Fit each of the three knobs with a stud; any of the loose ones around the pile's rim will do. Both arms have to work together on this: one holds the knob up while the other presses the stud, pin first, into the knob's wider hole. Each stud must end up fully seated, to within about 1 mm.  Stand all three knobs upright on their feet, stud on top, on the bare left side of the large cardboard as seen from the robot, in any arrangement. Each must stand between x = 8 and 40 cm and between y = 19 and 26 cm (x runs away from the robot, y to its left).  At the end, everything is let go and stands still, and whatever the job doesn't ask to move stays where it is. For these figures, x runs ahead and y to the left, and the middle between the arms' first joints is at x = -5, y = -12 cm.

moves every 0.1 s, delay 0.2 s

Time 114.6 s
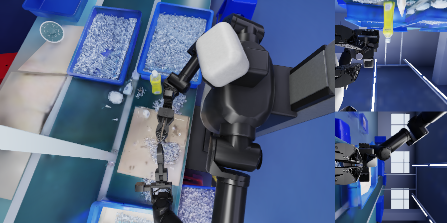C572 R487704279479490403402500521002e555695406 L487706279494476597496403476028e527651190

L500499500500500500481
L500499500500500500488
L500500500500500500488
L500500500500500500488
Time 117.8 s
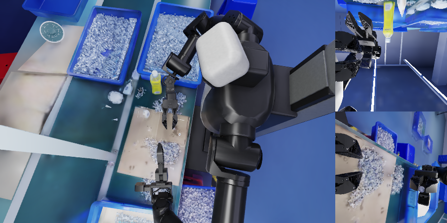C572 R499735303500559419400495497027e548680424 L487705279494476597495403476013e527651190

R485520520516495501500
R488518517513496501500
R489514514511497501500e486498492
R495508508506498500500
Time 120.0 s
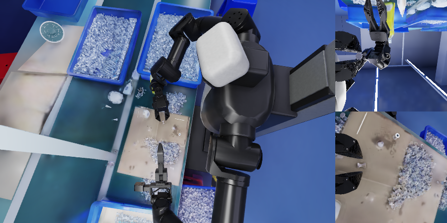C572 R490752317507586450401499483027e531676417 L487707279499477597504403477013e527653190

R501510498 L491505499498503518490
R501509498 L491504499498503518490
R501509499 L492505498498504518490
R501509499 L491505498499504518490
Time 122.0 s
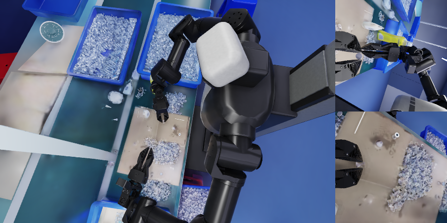C572 R491752316508587451401499483011e530676416 L473724275536517592591474469013e521669200

R495489493497504501490 L491511498498503517490
R496490490496504501490 L491510498498503518490
R495491487494504500490 L494505498499502511490
R494492486494505500490e509511496 L497501500
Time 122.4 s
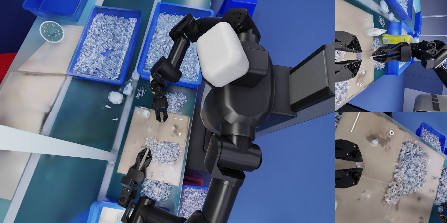C572 R489748314505585447401498488011e531677416 L471729274535528589593497464013e521671202

R494493487494505501490e509512495
R494493487494505501490
R494492487494505500490
R494491486494505500490
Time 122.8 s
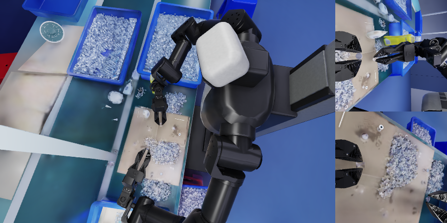C572 R486746309500580440400496495011e534680415 L470729275535529589593500464013e520672202

R494492486494505501490
R494493487494505501490
R494493487494505500490 Le497495498
R494492487494505500490 Le497495498
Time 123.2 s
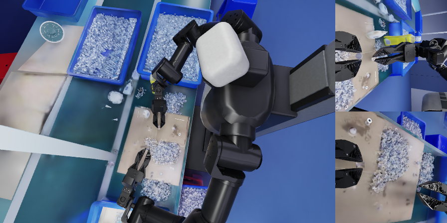C572 R484744304495575434400495502011e537684413 L470729274535529589593500464013e520672202

R493492487494505500490 L501501498
R494493487494505500490
R493493487494505501490
R494493487494505501490
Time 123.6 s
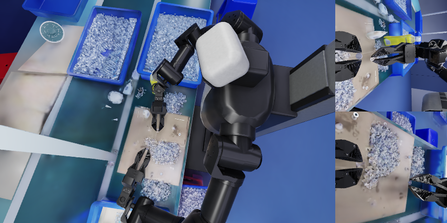C572 R482741299490570429401496510011e539687411 L470729274534530589593500464013e519671202

R494493488494505500490
R494493488494505500490
R493493488494505500490
R494493488494505500490
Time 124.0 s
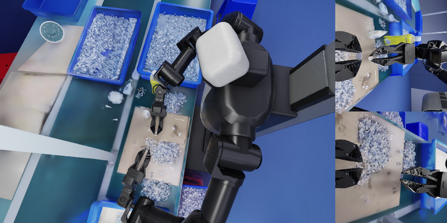C572 R479739294484564425402496517011e542690408 L470729274535529589593500464013e519671202

R495495493496503500490e508507493
R496496493497503500490
R494495492496504501490
R496495492496503501490
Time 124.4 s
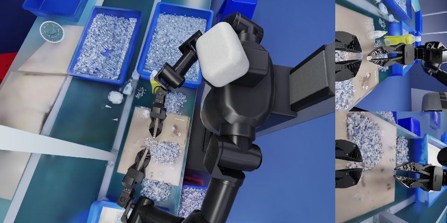C572 R477737291480559422403497523011e545693405 L470729274535529589593500464013e519671202

R495496494497503500490
R495495493497503500490
R496495493496503500490
R497496495497502500490
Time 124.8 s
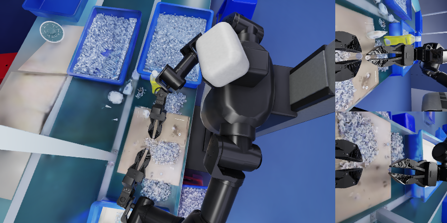C572 R476736288476556421404497527011e547695403 L470729274535529589593500464013e519671202

R496497496498502500490 Le497496499
R495495495497502501490 Le497495499
R497496495497502500490
R497497497
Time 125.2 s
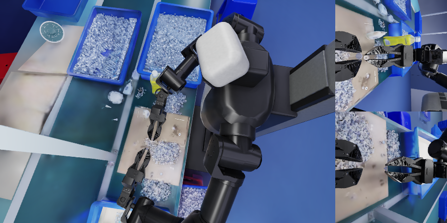C572 R475735285473552419405498530011e548696402 L470729274534530589593500464013e519670202

R497497497498502500490
R496497497
R498498498
R497496498498501501490
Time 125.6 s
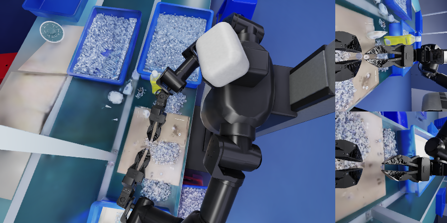C572 R474735284472551419405499532011e549697400 L470729274535529589593500464013e519670202

R497497498
R497498498499502500490
R496497497498502500490
R497496496
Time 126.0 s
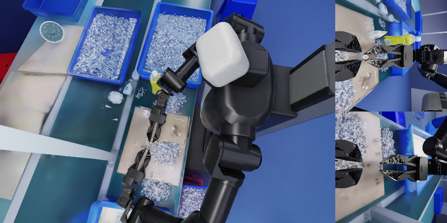C572 R474734283470549418406499534011e549697400 L470729274535529589593500464013e518670202

R497497497498502500490
R497497497
R498497497
R498497498
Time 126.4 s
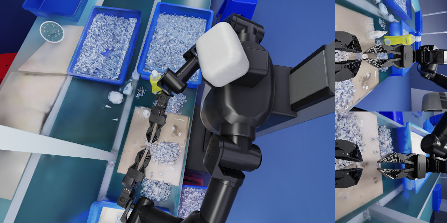C572 R473734282469548418406499535011e550698398 L470729274535529589593500464013e518670202

R498498500
R498498501
R498498501
R498499501
hold
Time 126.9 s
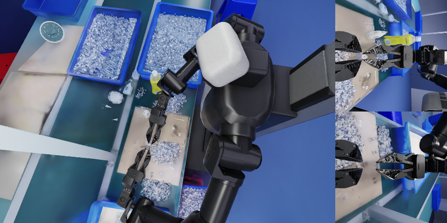C572 R473733281468547418407500536011e550698398 L470729274535529589593500464013e518670202

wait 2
L501499504
L502498507
L504498507
L504501506
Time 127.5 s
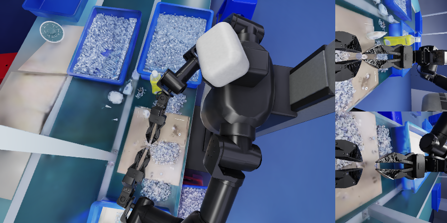C572 R473733281468547418407499536011e550698398 L470728276534529589593500464013e518669202

L504504505
L504504505
L504503505
L504503504
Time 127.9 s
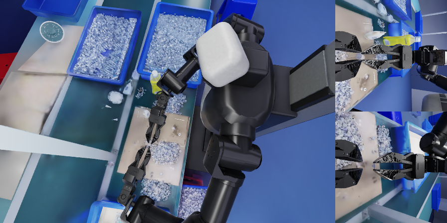C572 R473733281468547418407499536011e550698398 L470729277534530589593500464013e519669201

L503504504
L503504505
L503503505
L502502503
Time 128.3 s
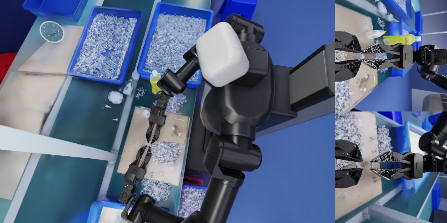C572 R472733282468547418407499536011e550698398 L471730279534530589593500464013e519670202

L503502503
L503503504
L502503505
L502503504
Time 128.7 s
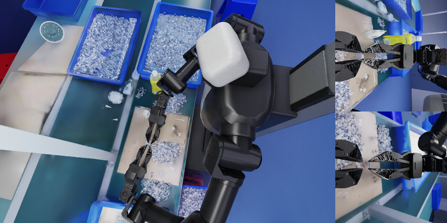C572 R472733282468547418407499536011e550698398 L471730280534530589593500464013e519670202

L502503503
L502503504
L502503504
L502502503
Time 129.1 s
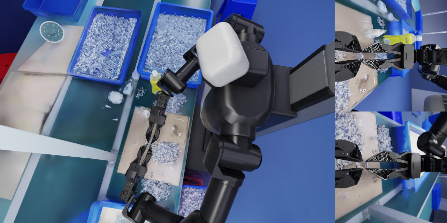C572 R472733282468547418407499536011e550698398 L472731281534530589593500464013e519671202

L502501502
L502501502
L502501502
L501501501
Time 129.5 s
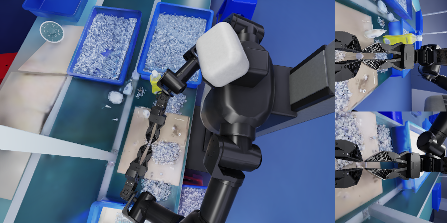C572 R472733282468548418407499536011e550698398 L472731281534530589593500464013e519671202

L501500500
L500499499
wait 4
R500499499499501500517
R500499500499501500517
R500500500500500500514
R498502502501500500506
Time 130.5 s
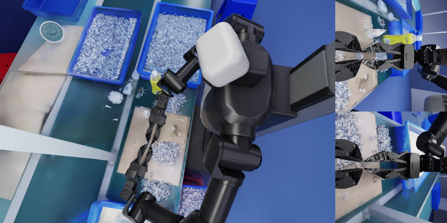C572 R473732281468546417407500536022e550698398 L472731281534529589593500464013e519671202

R498502502
R499502502
R500502502
R500502501
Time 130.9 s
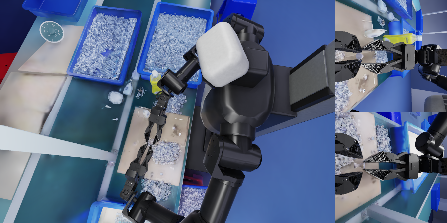C572 R473733281468547417407499536027e551698399 L472731281534529589593500464013e519671202

R504497511
R508493520
R513493527503500499500
R518496529505499499500
R520499529506498499500
R522504529507498498500
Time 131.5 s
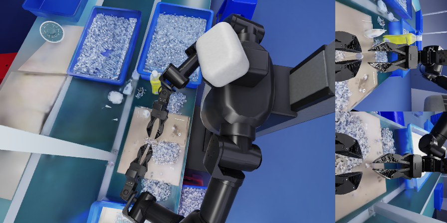C572 R477731291469551420407499536027e554695406 L472731281534529589593500464013e519671202

R518503523505499498500
R518505522506498498500e513494514
R521509525507498498500
R520507523507498499500
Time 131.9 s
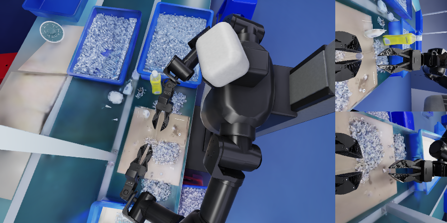C572 R485734302473559424406499533027e558691414 L472731281534529589593500464013e519671202

R520509524507498498500
R522509524508498498500
R521509523508498498500
R522508522507498498500
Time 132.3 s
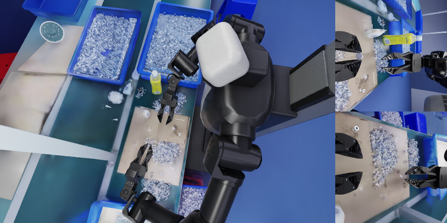C572 R493738313476568431405498531027e562687420 L472731281534529589593500464013e519671202

R523510525507498498500
R522509523507498498500
R522509523508497497500
R523510524508497497500
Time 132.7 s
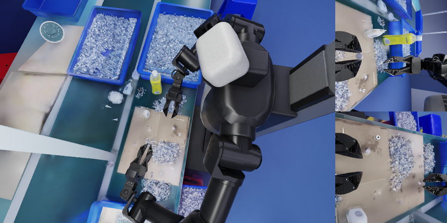C572 R501742323479576438404497529027e565682426 L472731281534529589593500464013e519671202

R520509523507498498500e510489510
R521509523507498498500
R523509525508498498500
R522509524507498498500
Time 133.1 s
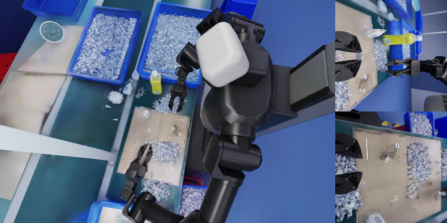C572 R509746333483583447404498526027e568677430 L472731281534529589593500464013e519671202

R523509522507498497500
R522510523507498497500
R521508521506498498500
R513505513504498499500
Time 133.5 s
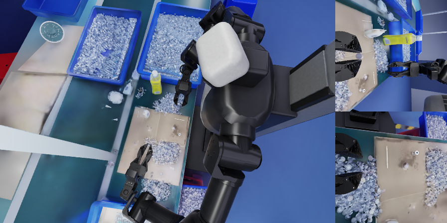C572 R518751343487589456403498524027e571672434 L472731281534529589593500464013e519671202

R512504509503498498500
R511504510504499498500
R510504511504499499500
R509502507
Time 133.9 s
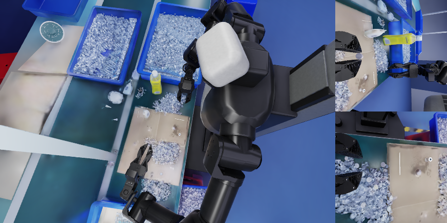C572 R522753349490592462403499522027e572669436 L472731281534529589593500464013e519671202

R508502506502499499500
R507502505
R505501502
R505501503501499500500
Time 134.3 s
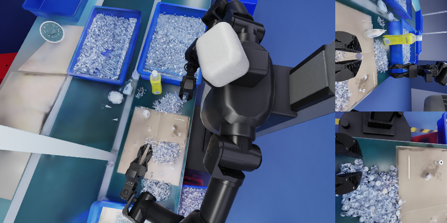C572 R525754352491593464402499521027e573667437 L472731281534529589593500464013e519671202

R505502504
R505501503501499499500
R504501503
R503500501
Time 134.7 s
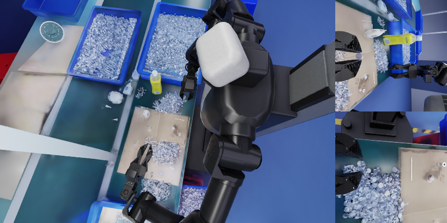C572 R526755354492594466402499521027e573666438 L472731281534529589593500464013e519671202

R502499499
R502499498
R501499499
R501500499
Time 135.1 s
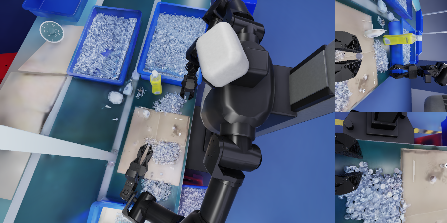C572 R527755354492594466402499520027e574666438 L472731281534529589593500464013e519670201

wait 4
L499503495496499501490
L498506489491498502490
L500507485489498502490
L501507486489499502490
L501508487489499502490
L500507487490499503490
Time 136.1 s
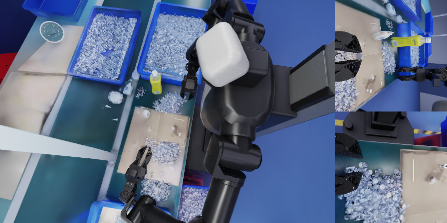C572 R527755354492594466402499520027e574666438 L470734276530543585594499467013e520664198

L501507487490499503490
L501508487489498502490
L501507487489498502490
L501507486489499502490
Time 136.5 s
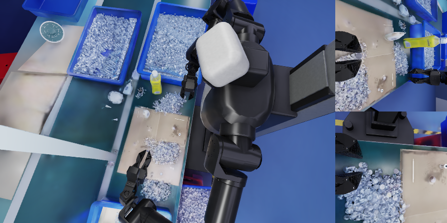C572 R527755354492594466402499520027e574666438 L469736271525556579595498470013e520656194

L501507487489499502490
L501507487490499502490
L500506487490499503490
L500507487489498503490
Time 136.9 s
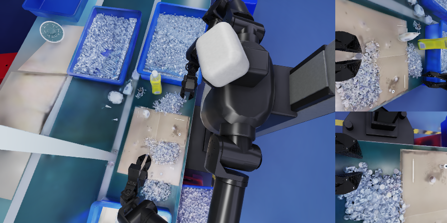C572 R527755354492594466402499520027e574666438 L469739266522569570596497473013e521649191

L500506488489499502490
L501506488490499502490
L498506488490498503490
L499506487489499503490
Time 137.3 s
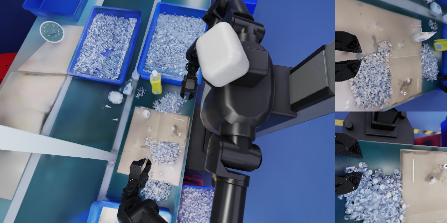C572 R527755354492594466402499520027e574666438 L468742261517579559597497476013e522644190

L500506488490499502490
L499505488490499502490
L498506488490498503490
L498505489490498503490
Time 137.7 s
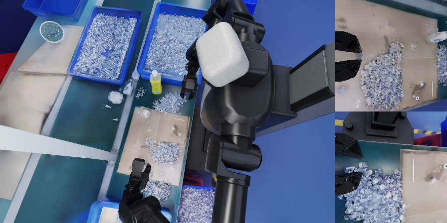C572 R527755354492594466402499520027e574666438 L467745255513588546598497479013e522640189

L499505489490499503490
L498505490490499503490
L498507491492499502490
L499508494494499502490
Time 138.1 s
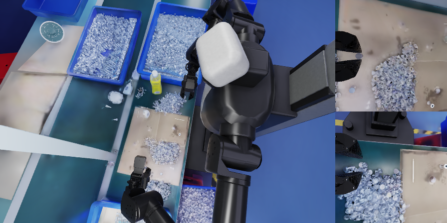C572 R527755354492594466402499520027e574666438 L466748249507595532598499482013e522640189

R500504501501500500481 L500510496496500501490
R500508501501500500481 L502512499498500500490
R500510501500501500486 L503513500
R499509501 L502513500
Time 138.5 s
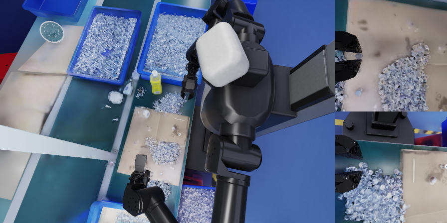C572 R527756354492594467402499520012e574666438 L465751247505596526599500483013e522642189

R500508501 L502512500
R499507501 L503512500
R500506500 L502508500
R500506500 L502504500
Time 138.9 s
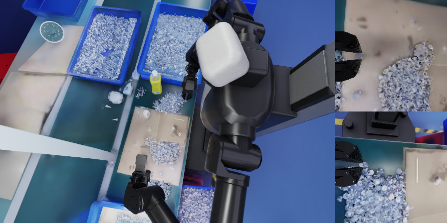C572 R527760355492594466402499521008e574667438 L465755247504597526599500483013e522645190

R500507500 L502501500499501500516
R498507501 L502501500499500500516
R497505502 L502501500500500500514
R496503503 L501501500500500500506
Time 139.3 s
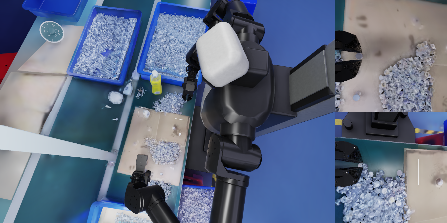C572 R528762354493594466402500520007e574668437 L465756247504597525599500483023e521646190

R496502503501500501494 L501501499
R496502503501500501494
R497502503
R497503503
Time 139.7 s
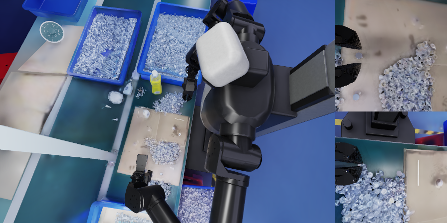C572 R528762354493594465402500520002e574668437 L465756247504597525599500484028e522646190

R497503503
R497503503
R497503503 L500497500
R497503503 L500494500
R497503503 L500492499
R497503503 L498492499
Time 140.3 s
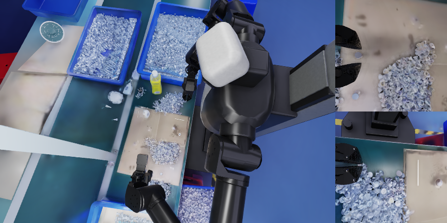C572 R528762354493594465402500520002e574668437 L466756247505597525599499483028e522645190

R497503503 L497493499
R497503503 L497493500
R497503503 L498493499
R497503503 L498494499
